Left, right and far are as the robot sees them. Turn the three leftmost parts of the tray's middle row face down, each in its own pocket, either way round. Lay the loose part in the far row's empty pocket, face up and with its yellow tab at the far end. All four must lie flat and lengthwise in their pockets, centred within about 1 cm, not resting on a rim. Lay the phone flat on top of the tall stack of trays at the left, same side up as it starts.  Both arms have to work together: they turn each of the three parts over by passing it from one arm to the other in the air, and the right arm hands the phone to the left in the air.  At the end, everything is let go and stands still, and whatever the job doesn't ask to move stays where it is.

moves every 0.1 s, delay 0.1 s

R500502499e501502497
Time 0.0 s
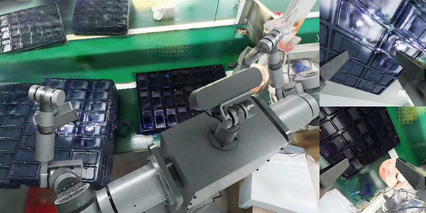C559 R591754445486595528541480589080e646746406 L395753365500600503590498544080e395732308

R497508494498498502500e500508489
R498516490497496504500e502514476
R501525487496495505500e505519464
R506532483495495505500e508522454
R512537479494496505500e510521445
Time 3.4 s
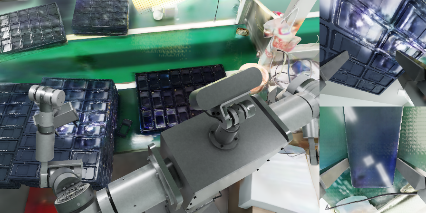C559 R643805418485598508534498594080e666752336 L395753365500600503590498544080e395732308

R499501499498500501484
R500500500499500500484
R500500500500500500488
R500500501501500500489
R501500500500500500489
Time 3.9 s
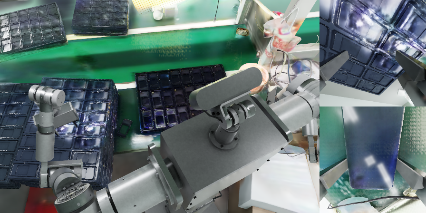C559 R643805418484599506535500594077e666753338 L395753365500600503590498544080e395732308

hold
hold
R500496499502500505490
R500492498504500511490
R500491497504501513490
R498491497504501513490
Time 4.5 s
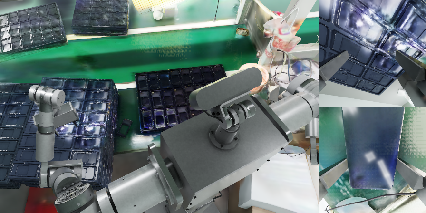C559 R642802418473596510533499594077e667752335 L395753365500600503590498544080e395732308

R496491497504501511490
R495490497503501510490
R494489497502500507490
R494489498
R494492499
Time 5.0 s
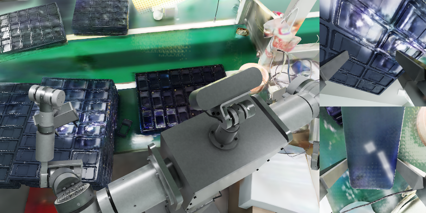C559 R638796417457589516534500594077e665751329 L395753365500600503590498544080e395732308

R495491501
R496488502
R497490502
R496490501e506497501
R495488500e507497501
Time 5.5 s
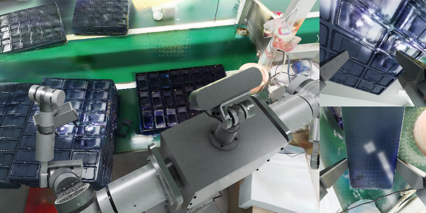C559 R636791417456589516535500594077e666751330 L395753365500600503590498544080e395732308

R497491499
R499496500
hold
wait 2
L508499507501503499500e502499505
L530496527503512498500e509495518
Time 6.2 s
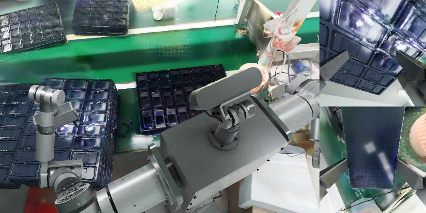C559 R635789417457589516534500594077e667750331 L396753366501600503590498543080e398731311

L559491549506524497500e519490536
L587483564508534497500e528483550
L611474568510541498500e537474559
L627466561511545499500e544466562
L637461548512546501500e550458560
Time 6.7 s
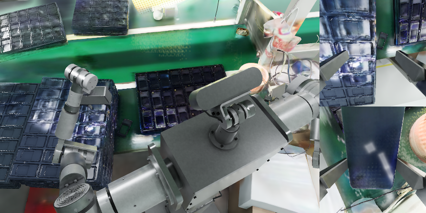C559 R635789417457589516534500594077e667750331 L444743397512598514597492478080e411721332

L635461531512544504500e553454553
L621467514511541506500e552454544
L602473503510535507500e547458533
L575481496508525506500e537467522
L545489496505515504500e523479512
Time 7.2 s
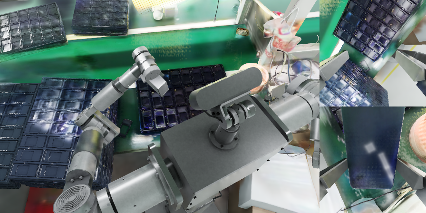C559 R635789417457589516534500594077e667750331 L503728404516596523561509421080e433703353

L517495498502506502500e509491505
L503498500
hold
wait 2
R495500501500500502490e497502501
R482500503500499504490e492506506
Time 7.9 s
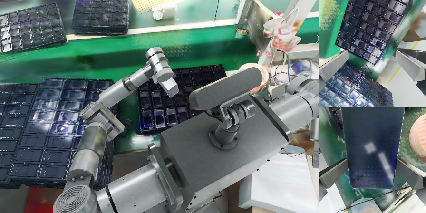C559 R634789417456588516534500594077e665751333 L507727404515596524556511418080e438698355

R464500506499496507490e486511514
R445498509498494510490e479515524
R430493512498492512490e472518531
R418487513498489514490e465519539
R410480512498487514490e460517545
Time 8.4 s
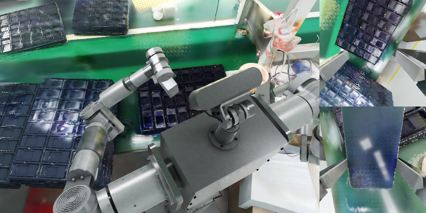C559 R604787420439579505521510597077e654757345 L507727404515596524556511418080e438698355

R405472509499485513490e455514550
R403464506500482512490e452509555
R404458502501480510490e450503560
R411455497502479507490e449496562
R418453493504478504490e449489563
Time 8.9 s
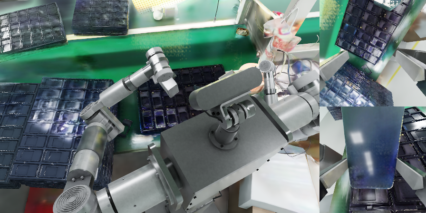C559 R560772421428567483490514599077e634761369 L507727404515596524556511418080e438698355

R428454490505479500490e451482561
R439456490507480497490e452475560
R450461490509481495490e456471555
R459466491510483494490e460467549
R468470494511486493490e465466543
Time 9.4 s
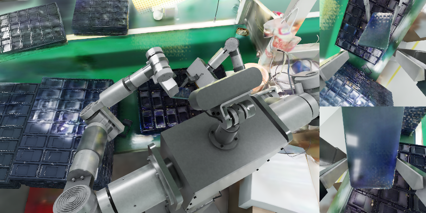C559 R525750414443574464453506588077e608750400 L507727404515596524556511418080e438698355

R476475497510489492490e470465538
R482480499509491492490e475468531
R487484501509494493490e480472524
R491488502507496495490e486479517
R495493502504497497490e492487510
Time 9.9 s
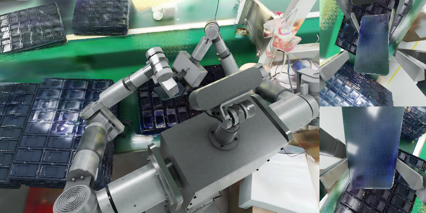C559 R517741413459586469441501581077e596736415 L507727404515596524556511418080e438698355

R498496501e497495504
hold
hold
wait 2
L499504500499501500500
L497507501498502501500
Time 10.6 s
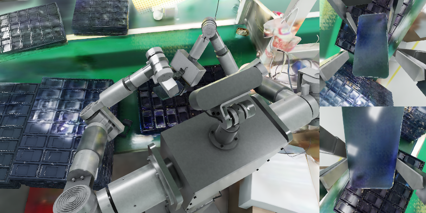C559 R516740413460586470440500580077e595733417 L507728404515596523556511418080e438698355

L496507501
L497506500e504510497
L498506499e505512497
L501505498
L499502500
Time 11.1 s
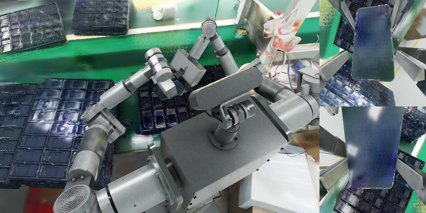C559 R516740413460586470440500580077e594733417 L505731404515597522555510417080e438701354

L497501502
L497500503
L498500503
L498500502499500500500
L498501501498499499500
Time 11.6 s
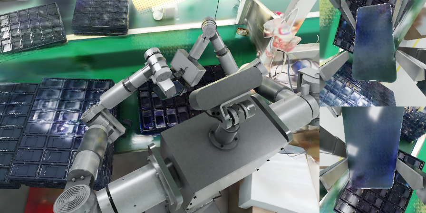C559 R516740413460586470440501580077e594733417 L505731405515597521554510417080e438702354

L499502500498499498500
L499503499498499498500
L499502500498499499500
L499502500497499499500
L500502500498499498500
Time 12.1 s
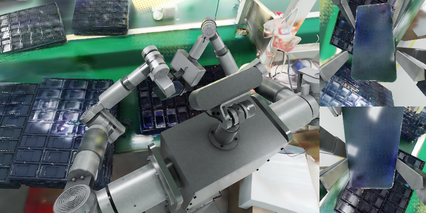C559 R516740413460587470440501580077e594733417 L504732405517597518556505417080e437702354

L500502500
L499502499499499499500
L499502498
L500502498498499500500
L500502498
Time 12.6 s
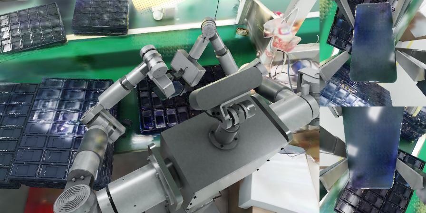C559 R516740413460587469440501580077e594733417 L504733404519597515557502418080e437703354

L500502499499499499500
L500502499
hold
L500501499499500499485
L500500500499500500485
